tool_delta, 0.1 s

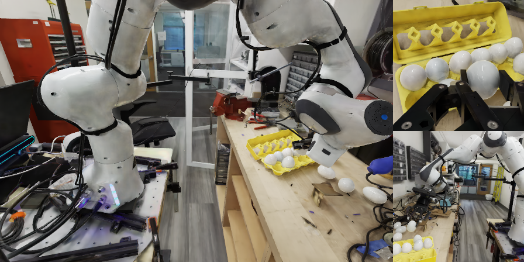R 397 344 601, 11 63 77, 98 -21 3, 43. Camera 467, 1 44 90, 100 -2 0

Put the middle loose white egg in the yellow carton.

R495525532510509515487
